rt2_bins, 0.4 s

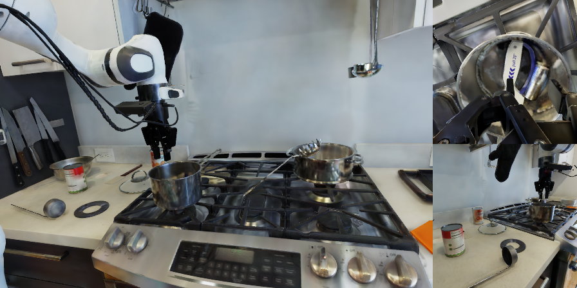R 484 42 200, -2 -2 -100, 2 100 -2, 44. Camera -10 -569 426, 76 60 -25, 60 -79 -9

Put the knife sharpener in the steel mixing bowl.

0 133 118 128 128 127 117 128
